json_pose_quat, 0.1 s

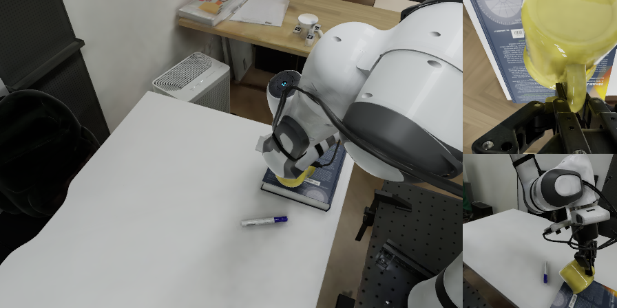R 402 -317 163, -10 -40 -91, 99 -13 -6, 17. Camera 297 411 962, 26 -60 -76, -92 -40 0
{"arm": {"position": [0.402, -0.317, 0.163], "rotation": [0.116, 0.730, 0.650, -0.174], "gripper": 0.017}}

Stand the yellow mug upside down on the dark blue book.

{"arm": {"position": [0.399, -0.343, 0.171], "rotation": [0.072, 0.724, 0.682, -0.077], "gripper": 0.000}}
